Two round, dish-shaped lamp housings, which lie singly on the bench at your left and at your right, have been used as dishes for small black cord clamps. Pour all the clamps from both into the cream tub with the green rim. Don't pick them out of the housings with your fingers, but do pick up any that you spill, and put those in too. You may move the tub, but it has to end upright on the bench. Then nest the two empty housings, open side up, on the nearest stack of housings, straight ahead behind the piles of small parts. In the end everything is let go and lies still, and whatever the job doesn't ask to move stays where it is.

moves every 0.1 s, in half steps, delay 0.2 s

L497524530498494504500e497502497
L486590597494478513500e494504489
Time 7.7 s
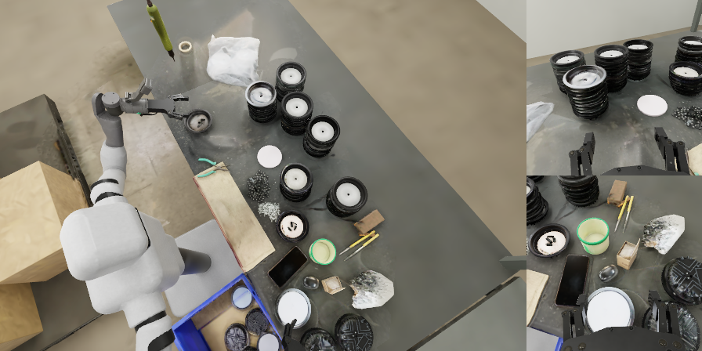C571 R532715202551560562577501436072e433710133 L429713395596524512513497401072e341756341

L464678660491464524500e488508479
L442740665489460534500e484508473
L430744629487466538500e483506475
L446674570490480526500e490504484
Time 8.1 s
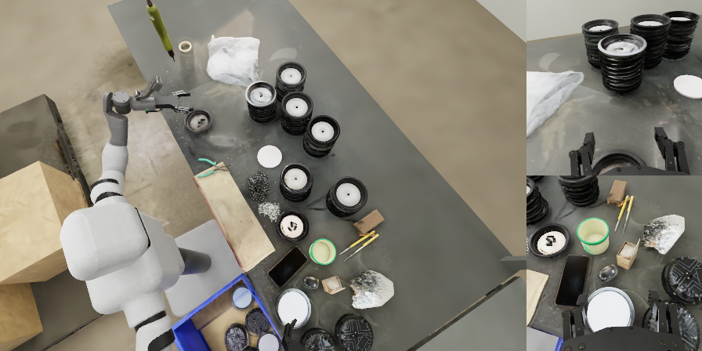C571 R532715202551560562577501436072e433710133 L422744424586539533536499407072e340757339

L477576522495492511500e495502491
L495518502
hold
hold
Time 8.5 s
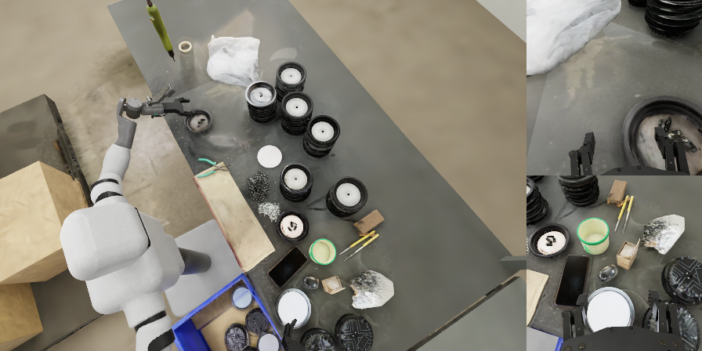C571 R532715202551560562577501436072e433710133 L415765432578550538544499410072e338758336

hold
L505512502502500501460
L509522504502500501460
L510528502498500499465
L509526504498500499484
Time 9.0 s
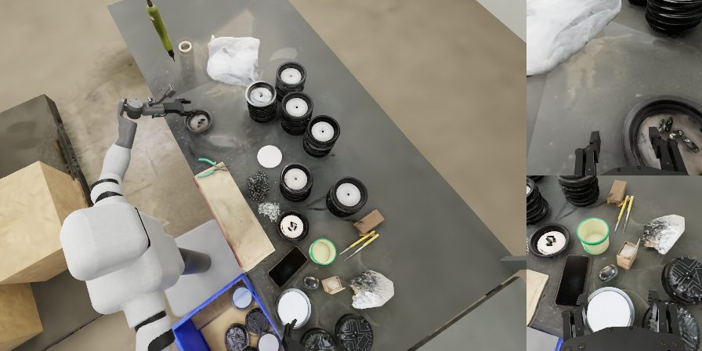C571 R532715202551560562577501436072e433710133 L416767433578550539544500410040e339758336

L507526503500500500494
L504520502
L502516501
L501512503
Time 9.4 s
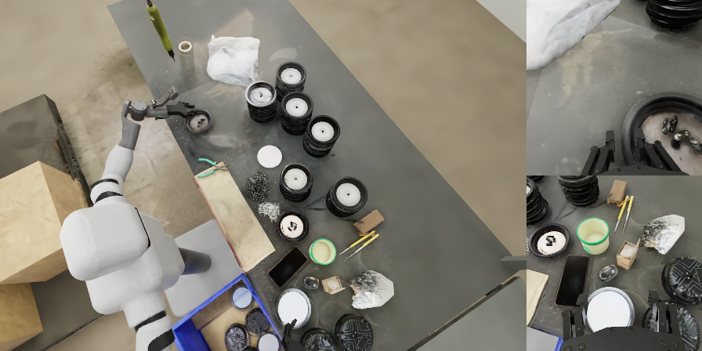C571 R532715202551560562577501436072e433710133 L417772433578550538544500410025e340759335

L499510502500500500475
L500504500500500500475
L500502500500500500488
L500502500500500500491
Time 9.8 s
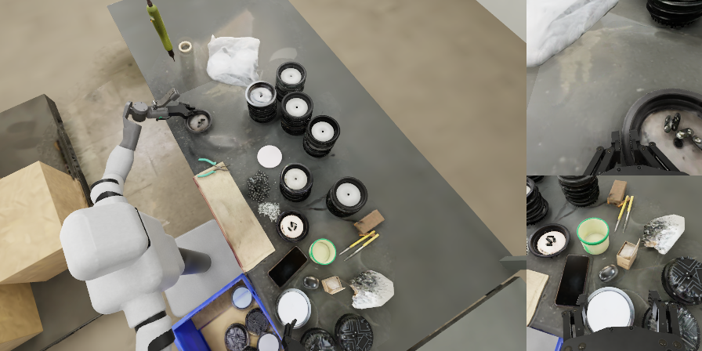C571 R532715202551560562577501436072e433710133 L417773433578550538544500410010e340759335

L500502500500500500491
L500502500500500500491
L500490500
L500478500
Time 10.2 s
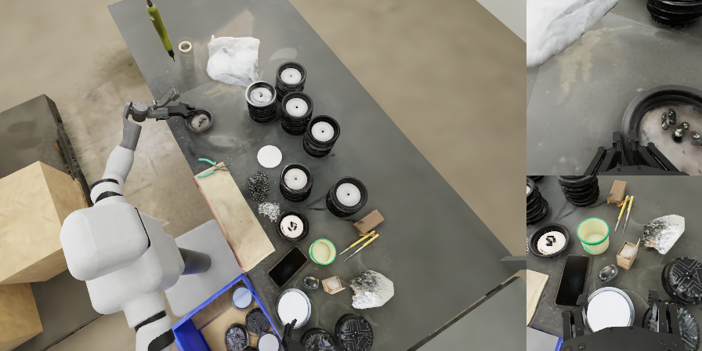C571 R532715202551560562577501436072e433710133 L417773433578550538544500410010e340759335

L500468500
L502464501
L502464501
L502464501
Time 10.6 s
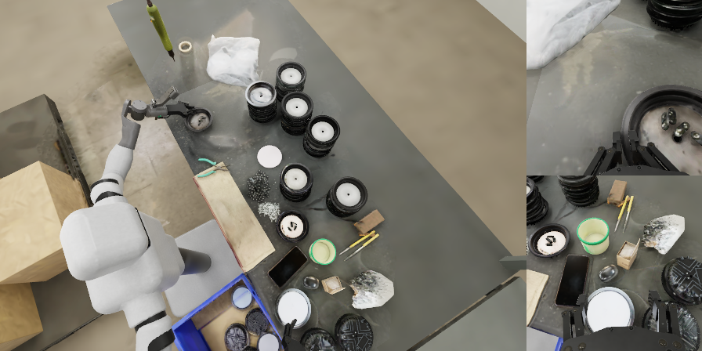C571 R532715202551560562577501436072e433710133 L417770433577551538545500410010e340758336

L502470501
L503482499
L503492499
L503494499
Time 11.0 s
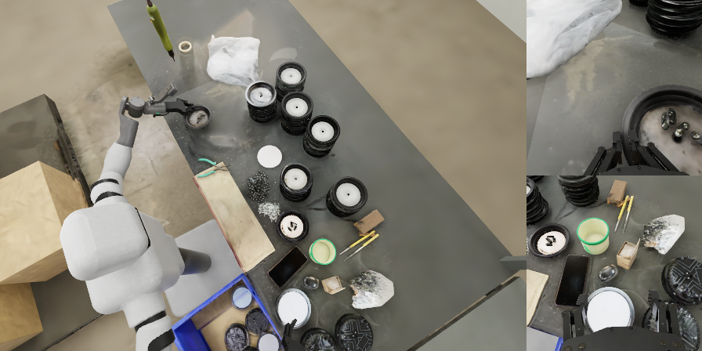C571 R532715202551560562577501436072e433710133 L417765433577551538544500410010e339757338

L500494500
L500494500
L502494501
L502496501
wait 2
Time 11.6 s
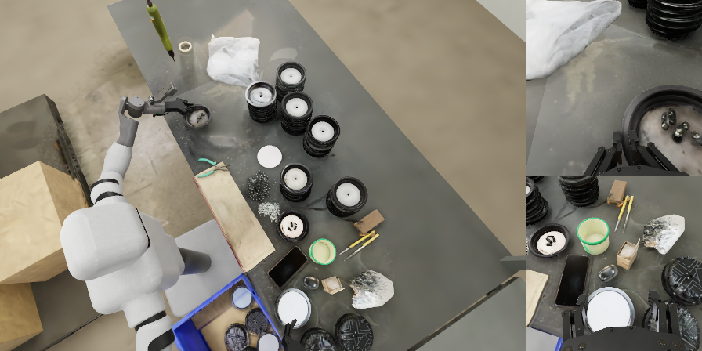C571 R532715202551560562577501436072e433710133 L417765433578550538544500410010e339757338

hold
L508500497e502500501
L530500487497506497491e511504505
L563502474496512494491e522506510
L593502461494516493491e534510513
L620498445493520490491e545512516
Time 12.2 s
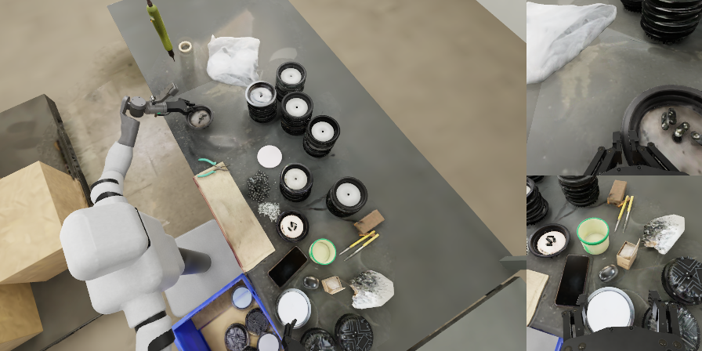C571 R532715202551560562577501436072e433710133 L423764431580549535541498409010e342758339

L642490431494526489491e553512520
L656480413494530489491e562508524
L666470398494532489491e567506526
L669460380499536488491e573500527
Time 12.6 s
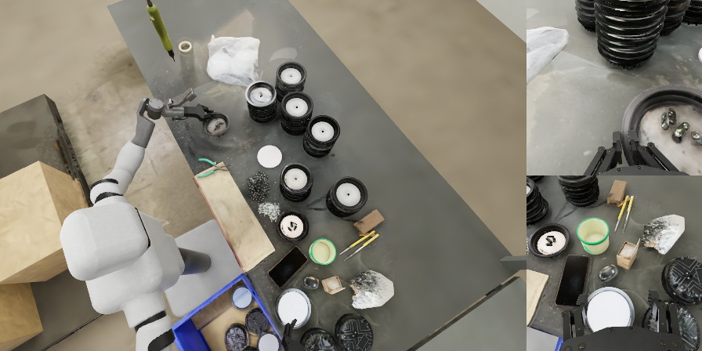C571 R532715202551560562577501436072e433710133 L451762417588544518524491403010e352760343

L665448365501540489491e577496529
L655442353502540492491e581488530
L642440347505540494491e581482530
L625438342509540495491e580476528
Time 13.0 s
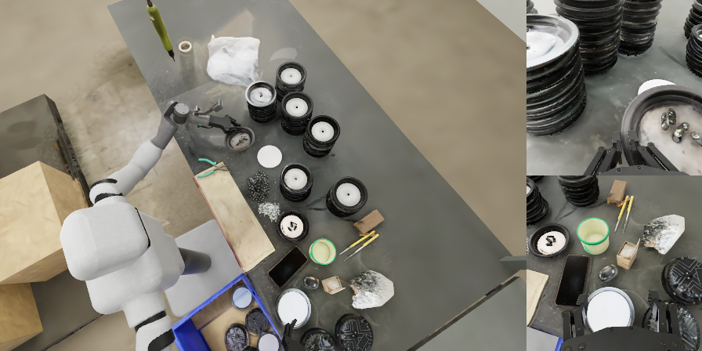C571 R532715202551560562577501436072e433710133 L484753390592537493497489401010e367759349

L607442342511538496491e576470526
L588448347512538497491e570466525
L568458355515534500491e564464523
L554466373514528502491e559462520
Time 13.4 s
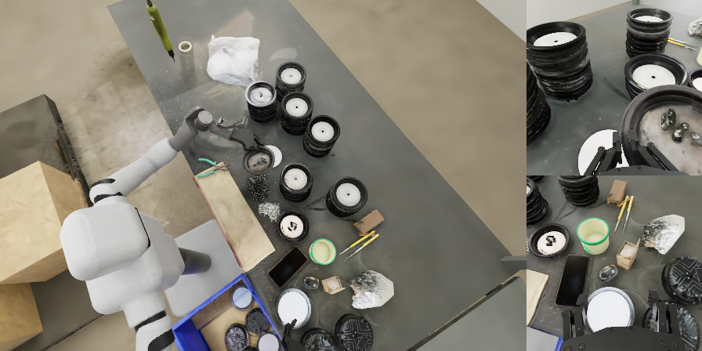C571 R532715202551560562577501436072e433710133 L507742358588536469468496405010e382753354

L541474387514526502491e552464517
L528482405514522502491e543466513
L519490425513516501491e533472511
L513494449510512502491e523478506
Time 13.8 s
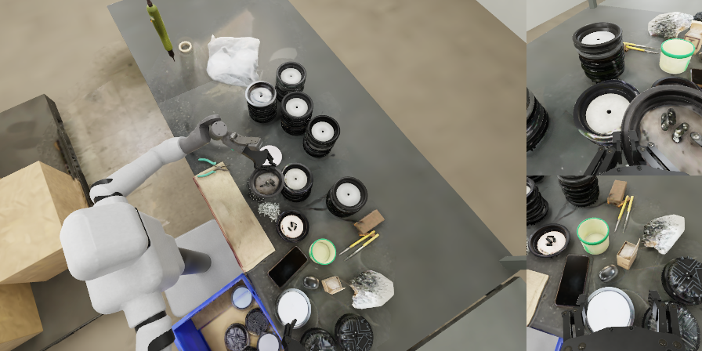C571 R532715202551560562577501436072e433710133 L515736335580541457451504413010e392747358

L508496468506508501491e515486505
L503498488e506494501
hold
hold
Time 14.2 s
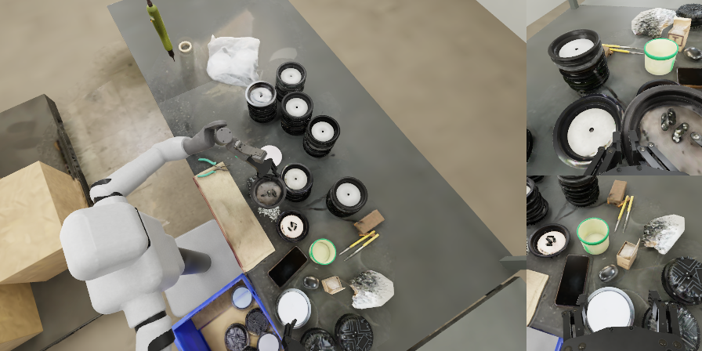C571 R532715202551560562577501436072e433710133 L517735328578544455446508416010e396743359

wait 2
L515504496503498499491e511500496
L549506485510498493491e533498486
L591508465517500486491e562492475
L623506438527500479491e586482462
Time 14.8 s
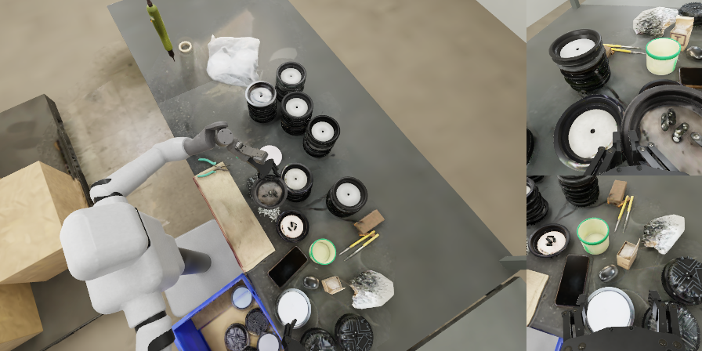C571 R532715202551560562577501436072e433710133 L521736327579543457448512416010e400742357

L642498407537502473491e600472449
L645482375544508465491e608458437
L634466352551512460491e605446429
L611452340554516454491e595440422
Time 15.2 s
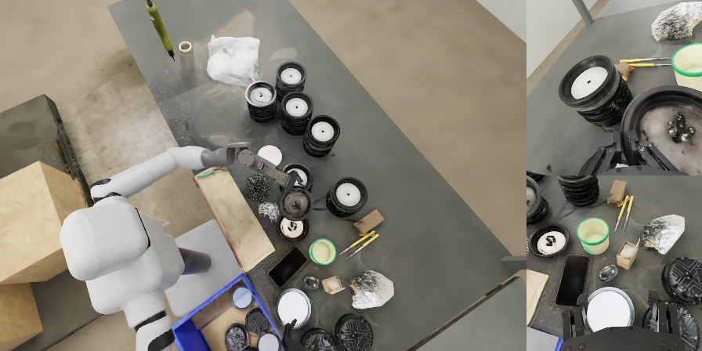C571 R532715202551560562577501436072e433710133 L550735310587535467453544423010e417737348

L584444336553518456491e580438422
L557446350547518460491e563442430
L535452380537516466491e544452443
L516472431524510480491e525470465
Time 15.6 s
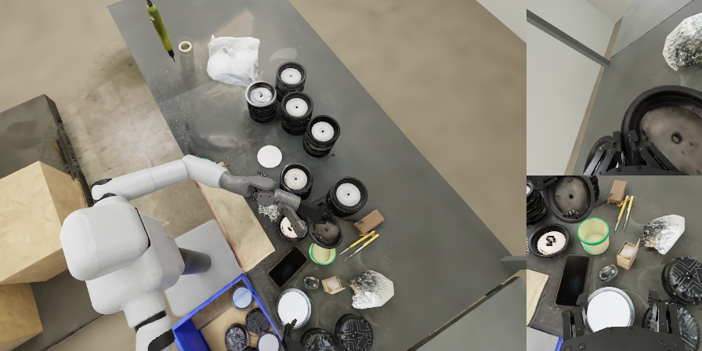C571 R532715202551560562577501436072e433710133 L569723277592517465467581452010e433727334

L506490477510504492491e508488486
L504498500
hold
hold
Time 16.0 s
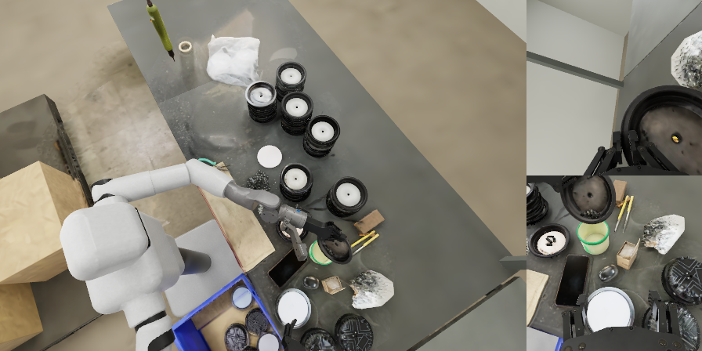C571 R532715202551560562577501436072e433710133 L571720268592513463472588462010e438722328

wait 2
L493504492506498492491
L485508484512498483491
L480518477513500482491
L488514488507500490491
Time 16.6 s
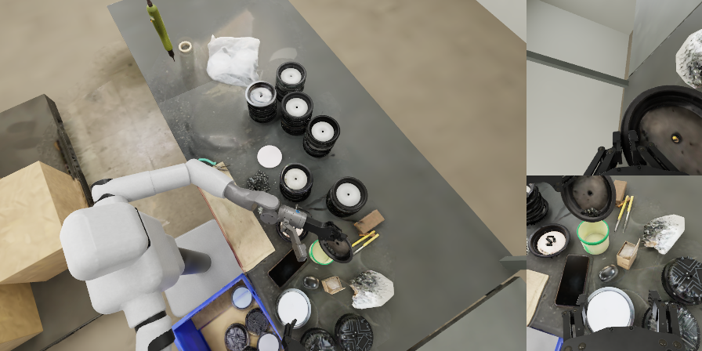C571 R532715202551560562577501436072e433710133 L569720267593508464479592466010e437724329

L487516490509500489491
L483514488515500482491
L481524485514502484491e495504511
L482520485515500481491e496502509
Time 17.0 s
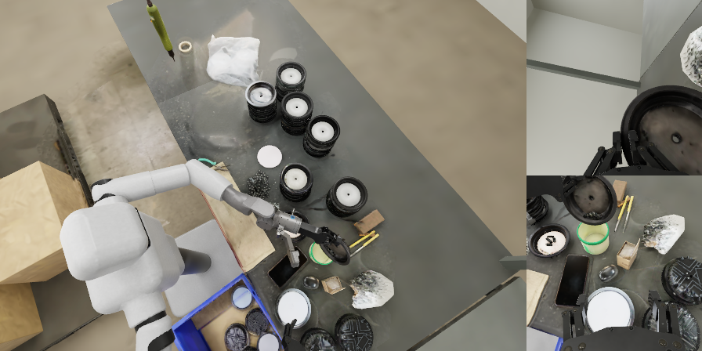C571 R532715202551560562577501436072e433710133 L567722264594500465490596474010e436726329

L482518487519500478491
L485516489513500486491
L485516489513500486491
L481508485516500479491
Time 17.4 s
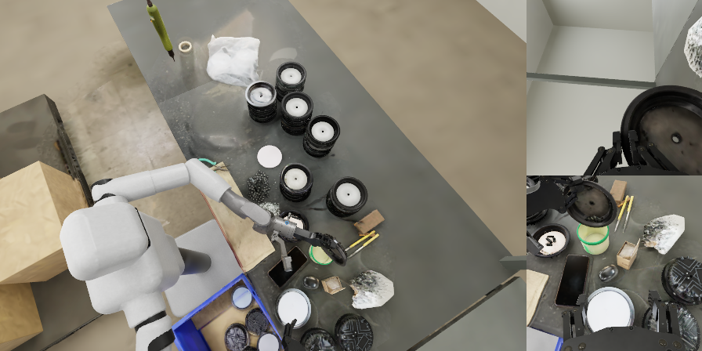C571 R532715202551560562577501436072e433710133 L563725261593491464503599485010e435728330

L479512484519500478491
L479512484520500476491
L481512485520500476491
L482516487518500480491
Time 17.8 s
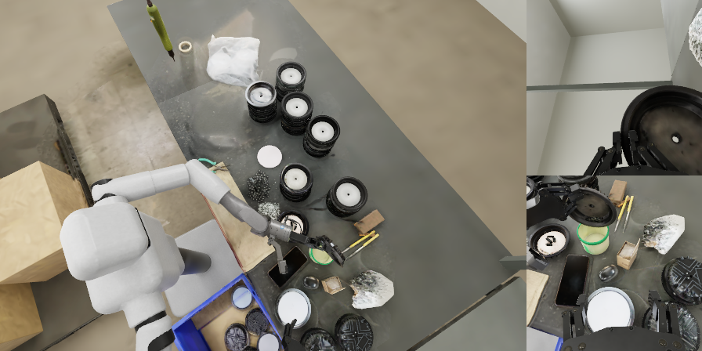C571 R532715202551560562577501436072e433710133 L559725258590479462522598498010e435729330

L486512492512500488491
L488510492512498488491
L487508490512498483491
L489512491510500487491
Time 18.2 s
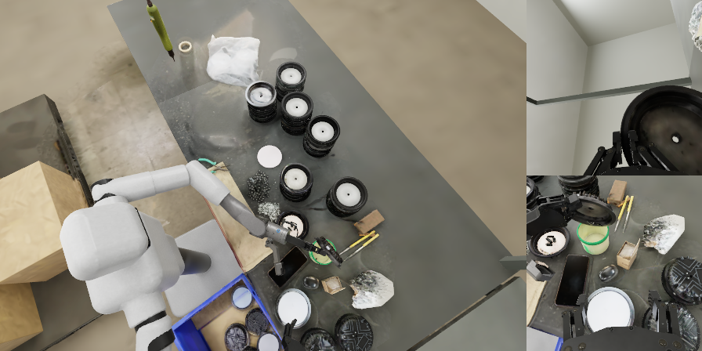C571 R532715202551560562577501436072e433710133 L556727256587472459534594509010e435730329

L494510495508500493491
L496504498505498494491
L498488499500498500491
L501478503495500506491
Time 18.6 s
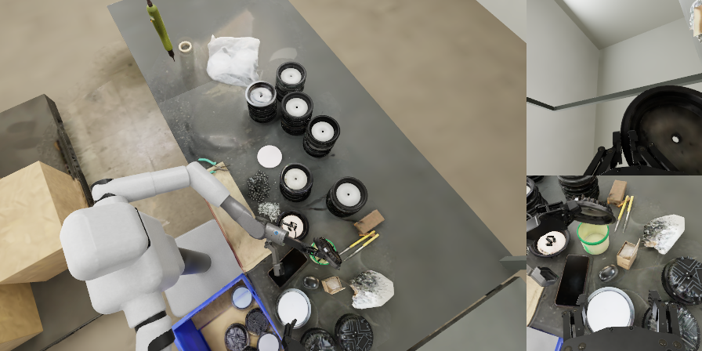C571 R532715202551560562577501436072e433710133 L554728254585468458541590515010e435731329

L502468505492500507491
L504468506492500507491
L503466503492500507491
L503478503496500505491
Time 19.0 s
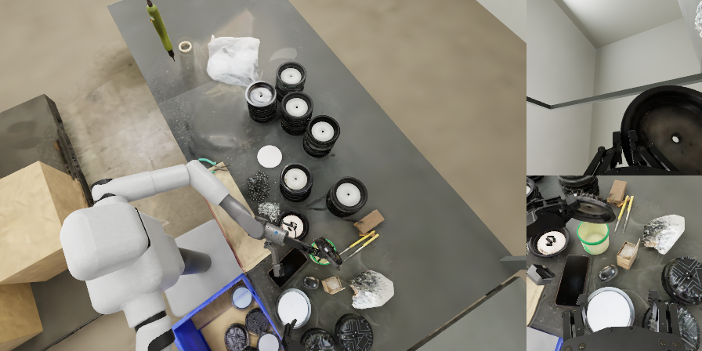C571 R532715202551560562577501436072e433710133 L554723254586471459536593511010e435729330

L499490502
hold
hold
hold
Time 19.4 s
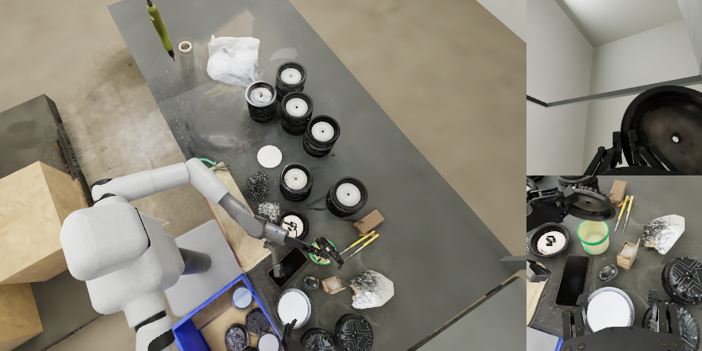C571 R532715202551560562577501436072e433710133 L554721254587472459535593510010e435728331

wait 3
L502494505496498500491e500500500
L503482512487496500491e498504499
L502464525476494500491e496510498
L503452541464490501491e495516498
L505444562453486501491e493520497
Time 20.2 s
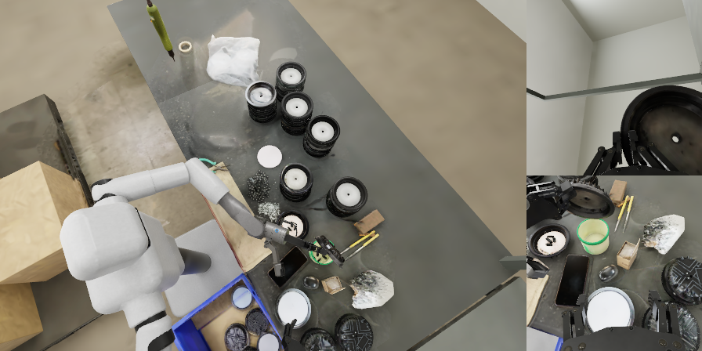C571 R532715202551560562577501436072e433710133 L555717258588469464534594501010e434729331

L505442581445484501491e490522498
L503448600439480503491e488526497
L501458619434476505491e486528496
L497476633429474507491e486530496
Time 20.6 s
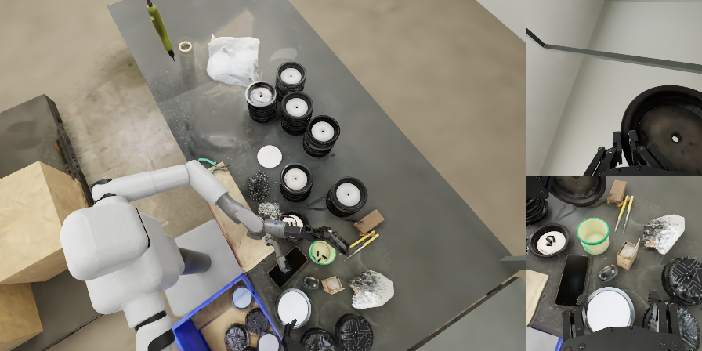C571 R532715202551560562577501436072e433710133 L556705275592462490534589469010e433733330

L492496643430472510491e485532495
L484516646430470514491e482534496
L475536645429470516491e481534493
L469552635432472515491e478534494
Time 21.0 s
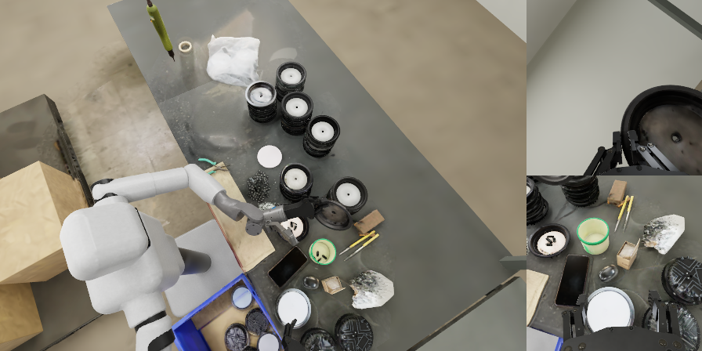C571 R532715202551560562577501436072e433710133 L555705305593475528538566435010e430739329

L463568624434474518491e478534494
L456576610438478520491e477534494
L450576594443480518491e477532494
L450576580448482518491e478530494
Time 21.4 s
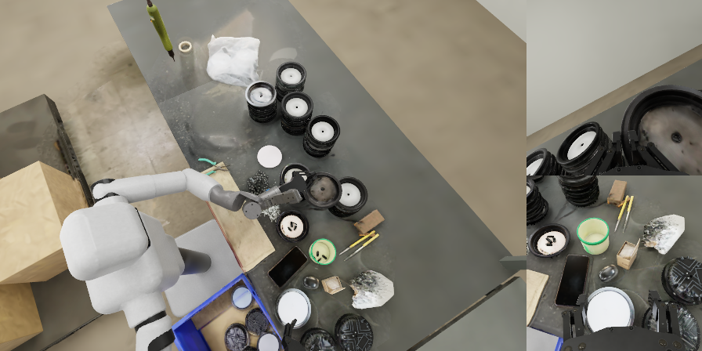C571 R532715202551560562577501436072e433710133 L547718330587507550544535417010e426745328

L451570563455486517491e478526494
L452562553460490515491e478524494
L456554544466492513491e480522495
L460544534472494509491e483518494
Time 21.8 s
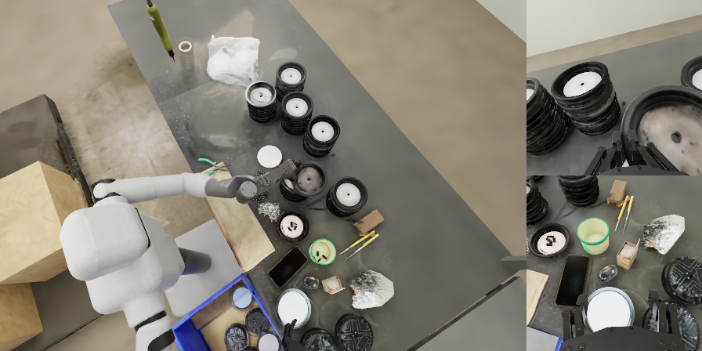C571 R532715202551560562577501436072e433710133 L537734344579536550550511414010e422751327

L469534525477496507491e486516496
L476526518484496506491e491510496
L486514511492498503491e495506498
L495506502e496504498
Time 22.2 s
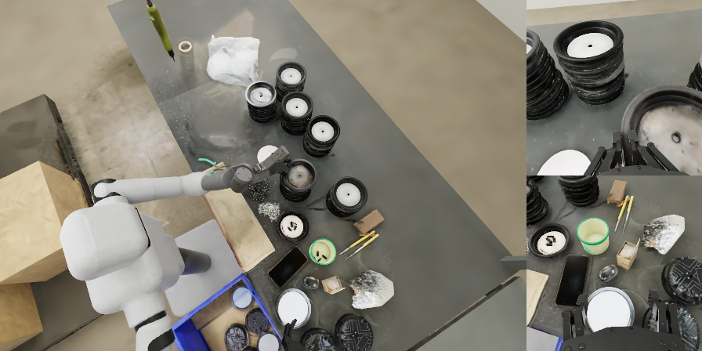C571 R532715202551560562577501436072e433710133 L530741349574549546553500415010e419754326

hold
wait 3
L500512500
L500524500
L499528502
